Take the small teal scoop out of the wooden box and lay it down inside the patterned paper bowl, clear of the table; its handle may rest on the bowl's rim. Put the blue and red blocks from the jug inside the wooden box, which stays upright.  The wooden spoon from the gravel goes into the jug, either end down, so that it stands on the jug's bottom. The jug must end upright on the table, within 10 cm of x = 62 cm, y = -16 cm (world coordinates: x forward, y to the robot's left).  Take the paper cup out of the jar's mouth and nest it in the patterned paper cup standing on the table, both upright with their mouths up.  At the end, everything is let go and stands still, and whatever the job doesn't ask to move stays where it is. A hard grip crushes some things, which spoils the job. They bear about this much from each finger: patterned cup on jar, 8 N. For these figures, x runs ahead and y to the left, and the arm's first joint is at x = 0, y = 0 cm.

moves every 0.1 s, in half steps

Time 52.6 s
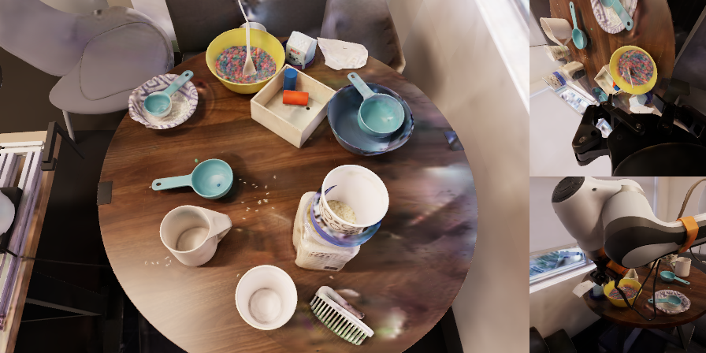C563 R492615408537578450496555583087e388571354

R503524513
R501524513
R501522513
R502516509
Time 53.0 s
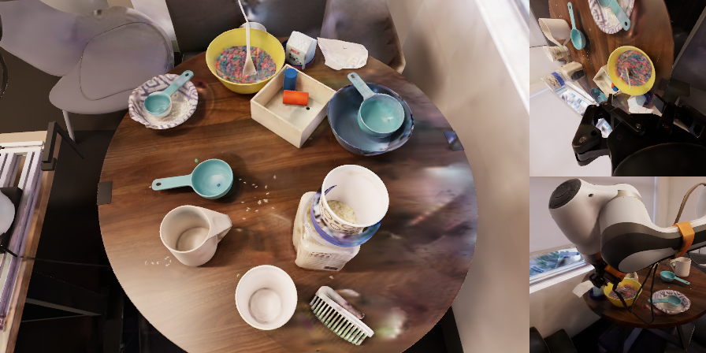C563 R492617410537578449496556583087e388573356

R501508504
hold
R501496498
R499494498
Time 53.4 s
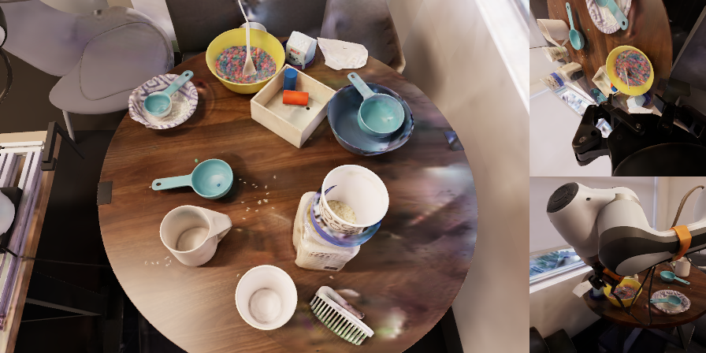C563 R492618410537578449497556583087e389574357

R499496498
hold
hold
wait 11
R503518488501496496460
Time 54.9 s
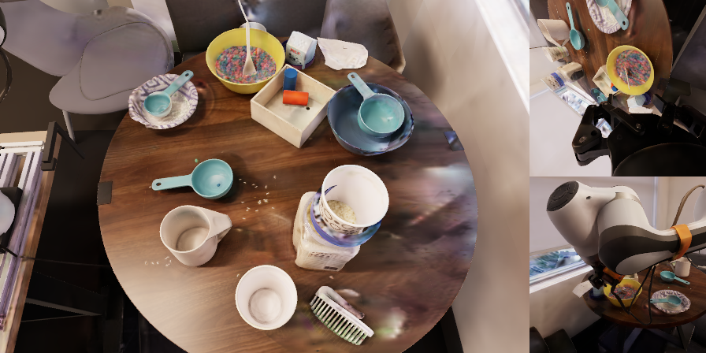C563 R492618410537578449497556583086e389573356

R512536478501492490460
R513534481501492490460
R515538475503492490466
R516532477502492492476
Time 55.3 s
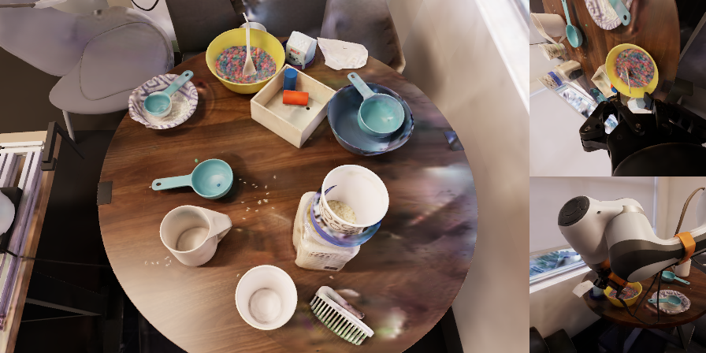C563 R494623407540576449496557582051e389570351

R515528481502494492485
R514524485502494494495
R515520491502494492500
R516516496503494495500
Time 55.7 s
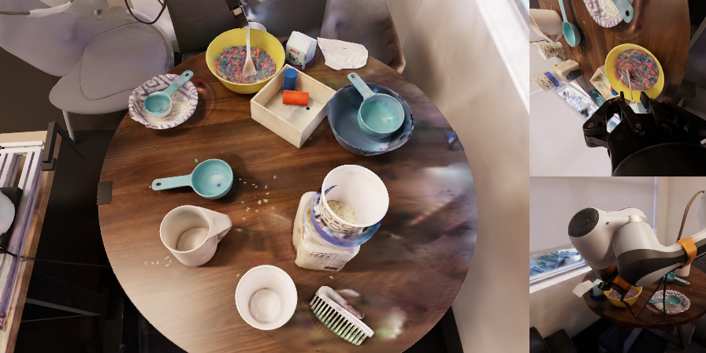C563 R495627404542576450496557582041e389568348

R518512496503496495500
R519510497503496495500
R519510497503496495500
R519508499503496495500
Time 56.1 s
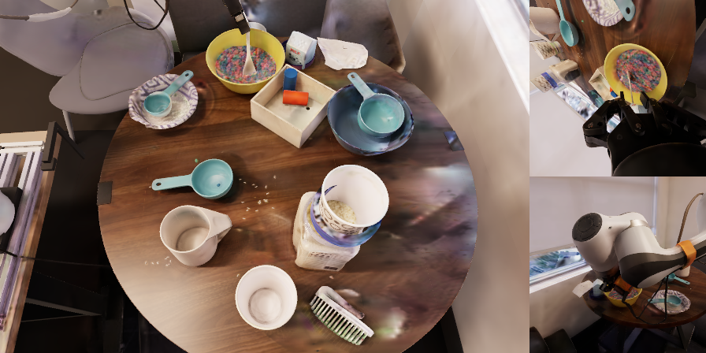C563 R496630402542576450496557582041e389568347

R518502503502496494500
R515498504502496494500
R514496508503496495500
R514496508503496495500
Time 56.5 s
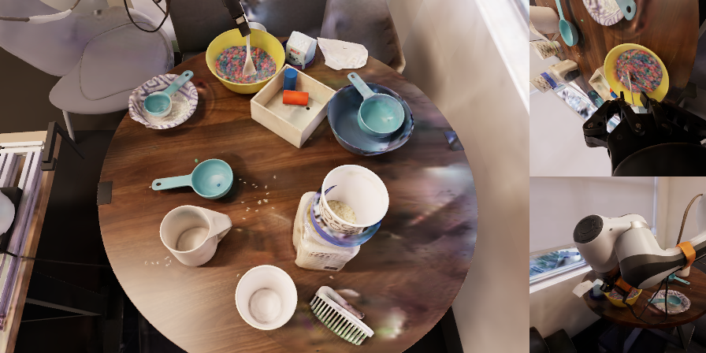C563 R496630402542576450495557582041e389568346

R514496508503496495500
R511496505502498494500
R508498502
hold
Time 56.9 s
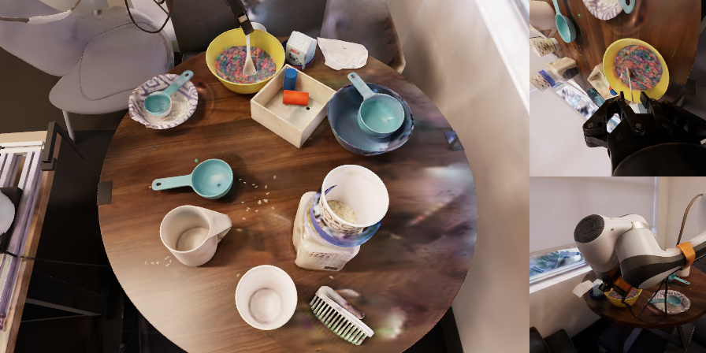C563 R498630402544575451496556583041e389568346

hold
hold
hold
R500498500500500500460
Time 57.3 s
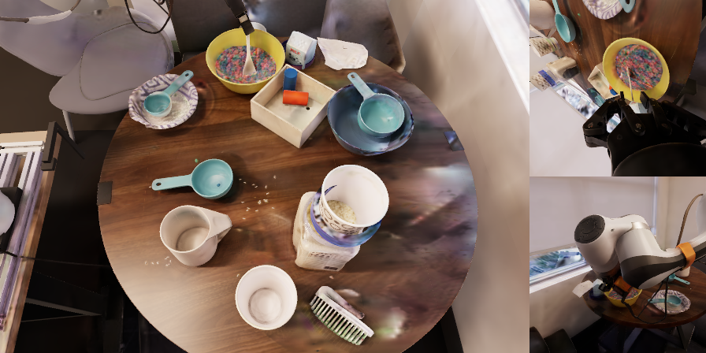C563 R498630402545575451496556583039e389568346

R500500500500500500460
R500500500500500500462
R500500500500500500472
R500500500500500500482
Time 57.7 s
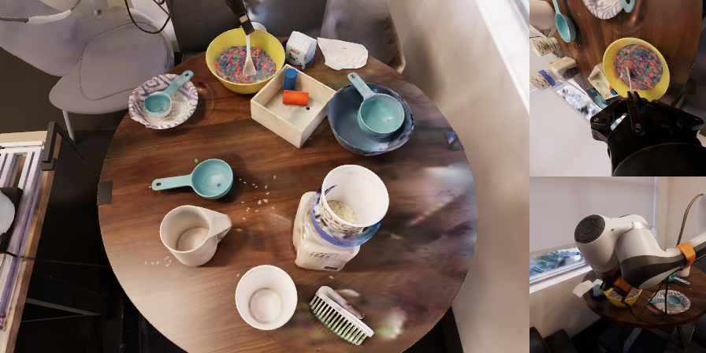C563 R498630402545575451496556583006e389568346

R500500500500500500492
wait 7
R498478516
R498456531
R485414527
